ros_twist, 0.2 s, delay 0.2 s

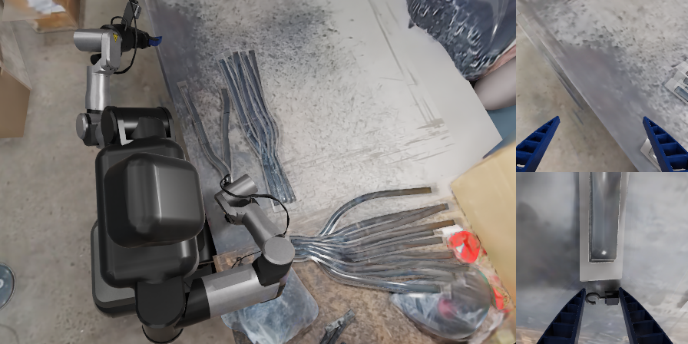R 200 15 16, 3 -8 -100, 94 33 0, 41. L -30 734 213, 37 60 -71, 85 -53 -1, 102. Camera 214 -174 1254, 5 28 -96, 98 -20 0

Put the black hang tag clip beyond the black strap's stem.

right_twist: {linear: {x: 0.000, y: 0.002, z: 0.000}, angular: {x: 0.00, y: 0.00, z: 0.00}}
right_gripper: {position: 0.060}
left_twist: {linear: {x: 0.000, y: 0.000, z: 0.000}, angular: {x: 0.00, y: 0.00, z: 0.00}}
left_gripper: {position: 0.102}
